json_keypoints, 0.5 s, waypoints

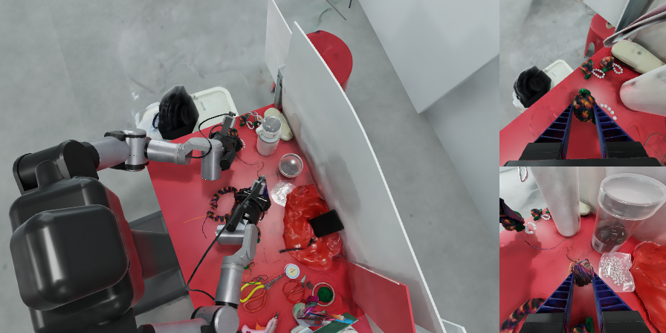R 482 57 64, 53 54 -65, 72 -70 0, 33. L 447 289 71, 40 47 -79, 76 -65 -1, 40. Camera 366 -113 1284, 8 21 -97, 93 -36 0
{"right": {"points": [418.4, -8.2, 141.6, 463.5, 75.5, 63.7, 501.4, 38.6, 63.9]}, "left": {"points": [400.0, 232.8, 165.9, 470.5, 269.8, 71.2, 424.4, 309.0, 71.5]}}

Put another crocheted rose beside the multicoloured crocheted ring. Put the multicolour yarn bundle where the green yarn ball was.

{"right": {"points": [411.3, -22.0, 147.9, 459.4, 60.1, 71.2, 492.4, 28.4, 71.6]}, "left": {"points": [393.6, 218.6, 172.0, 464.4, 253.0, 77.4, 425.1, 290.7, 77.4]}}
